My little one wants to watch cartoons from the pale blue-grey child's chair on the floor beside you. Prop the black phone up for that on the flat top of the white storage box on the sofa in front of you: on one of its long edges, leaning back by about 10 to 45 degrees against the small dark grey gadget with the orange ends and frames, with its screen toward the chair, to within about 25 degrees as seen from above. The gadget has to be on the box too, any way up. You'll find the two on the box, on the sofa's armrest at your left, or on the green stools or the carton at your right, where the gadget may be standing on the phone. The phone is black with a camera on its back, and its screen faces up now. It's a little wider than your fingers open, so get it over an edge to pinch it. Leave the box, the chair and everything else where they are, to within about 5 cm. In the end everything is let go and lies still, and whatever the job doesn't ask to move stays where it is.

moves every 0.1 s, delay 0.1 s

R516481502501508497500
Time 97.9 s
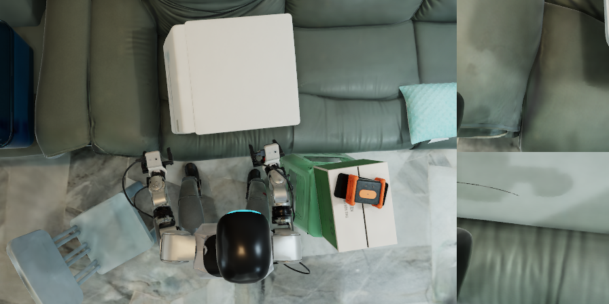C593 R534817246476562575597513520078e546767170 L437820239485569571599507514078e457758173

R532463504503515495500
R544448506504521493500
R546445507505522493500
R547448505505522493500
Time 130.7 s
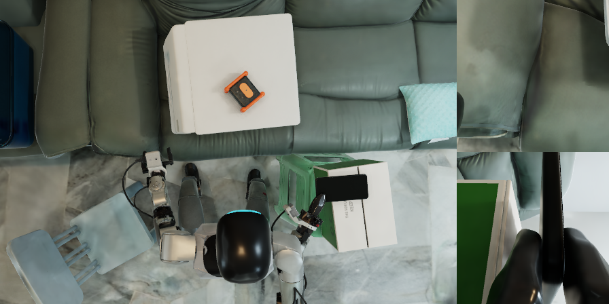C593 R577771205545504589504400503009e547737134 L437820239485569571599507514078e457758173

R501495501
R500496501
R500498501
hold
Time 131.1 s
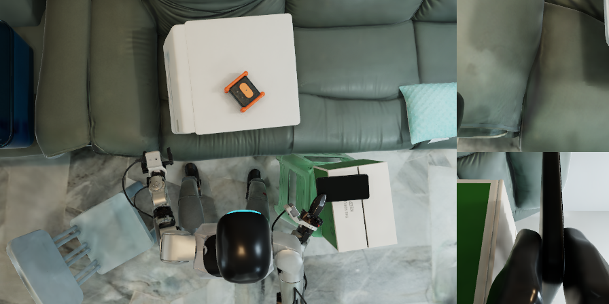C593 R578770206545502589503400501009e547737134 L437820239485569571599507514078e457758173

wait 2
R489498510499493496492
R479497520498486492492
R470496528497481490492
R468497529496480489492
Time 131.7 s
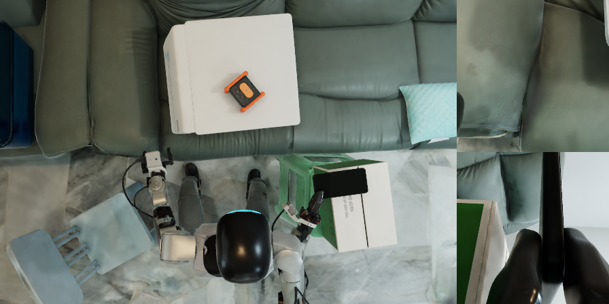C593 R574769210536501593497400502009e549738134 L437820239485569571599507514078e457758173

R469497528496481489492
R469497528496481489492
R469497528496481489492
R469497528495480489492
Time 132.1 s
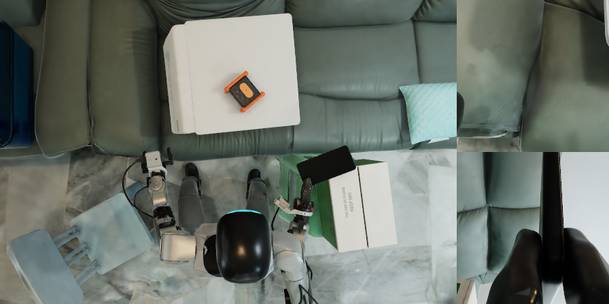C593 R563768220513502599482402504009e555740137 L437820239485569571599507514078e457758173

R469496528495480489492
R469496528496481490492
R470496528496481490492
R470497528496481490492
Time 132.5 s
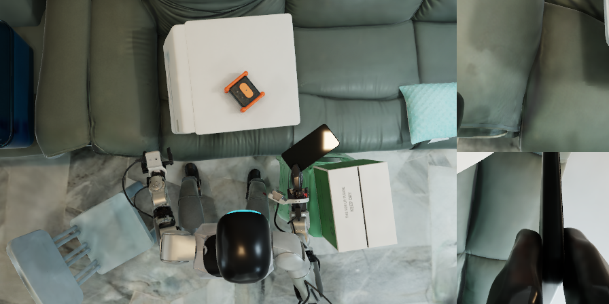C593 R553766230489507599468405503009e563743143 L437820239485569571599507514078e457758173

R469497527496481490492
R471497527496482490492
R470497526495481489492
R471497527495481490492
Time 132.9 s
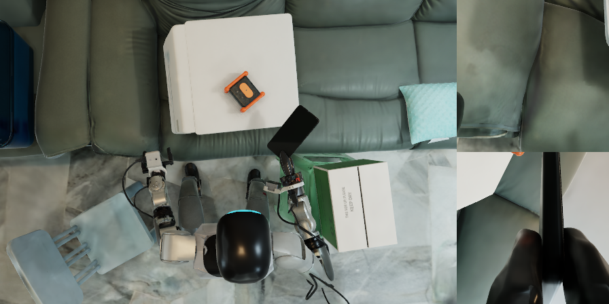C593 R543765240467515593455411498009e571747154 L437820239485569571599507514078e457758173

R471497527495482490492
R472499527495482490492
R474500526494482490492
R474501526493482490492
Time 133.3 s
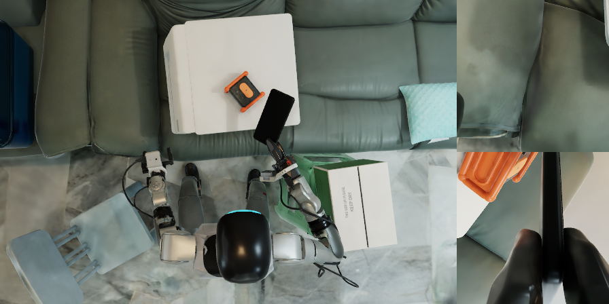C593 R532763249448524582444418489009e577748171 L437820239485569571599507514078e457758173

R474501526493482490492
R474501527493482489492
R475502527493482489492
R476502527493483489492
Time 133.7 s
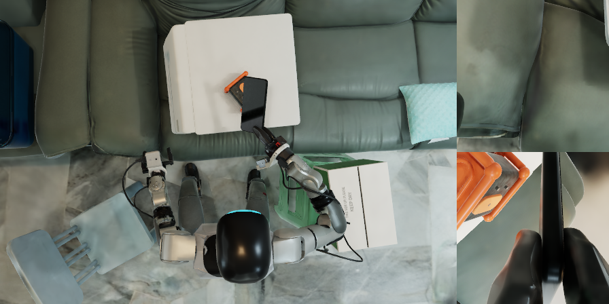C593 R521762259434536566438425478009e577747190 L437820239485569571599507514078e457758173

R476501527493483489492
R476499527494482489492
R483501521496483488492
R491504516497484486492
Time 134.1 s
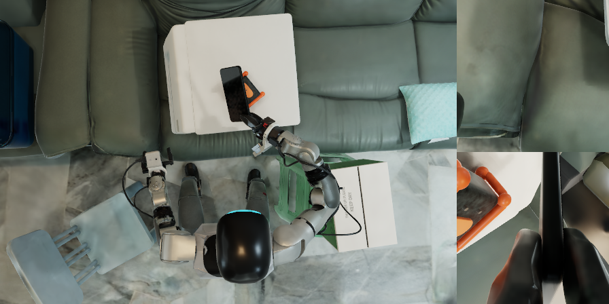C593 R512763267427549547434432467009e571742208 L437820239485569571599507514078e457758173

R501508508499486484492
R504506505502486484492
R509506500504487484492
R510505499505487484492
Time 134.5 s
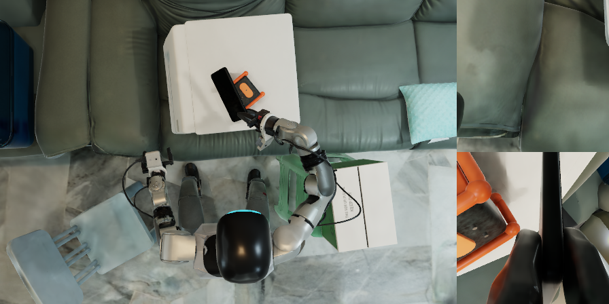C593 R512768268430565531429445456009e566736217 L437820239485569571599507514078e457758173

R511506498506487484492
R513507500507488484492
R509500504506493490492
R504499508506497495492
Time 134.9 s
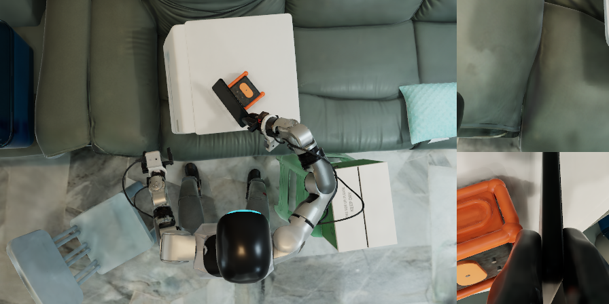C593 R516775264440577521429460443009e565732218 L437820239485569571599507514078e457758173

R500499511505499499492e500490503
R499499513506500501492e499490504
R498499512504501502492
R499496512504502502492
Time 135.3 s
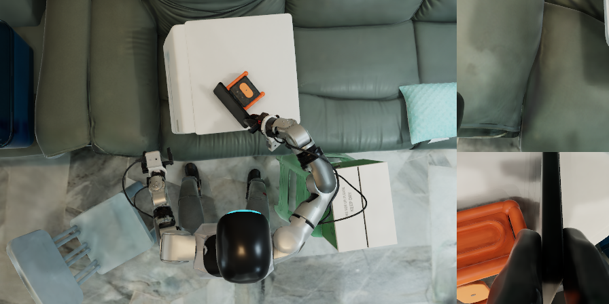C593 R517779263442579520430464439009e565731219 L437820239485569571599507514078e457758173

R500496511503502500492
R499498511504502500492
R499500511504502500492
R499502510503502499492e497493504
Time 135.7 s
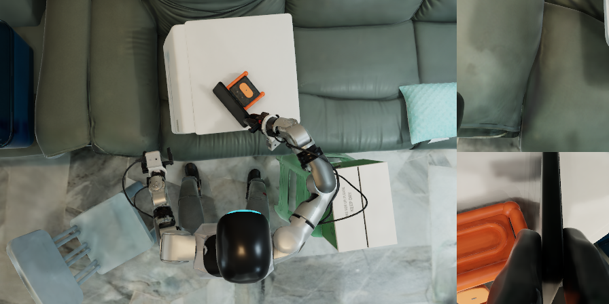C593 R517780264440577520431462439009e565731219 L437820239485569571599507514078e457758173

R499503509503502498492e496492504
R500503508502503498492
R501503507502503499492
R501502507501503498492
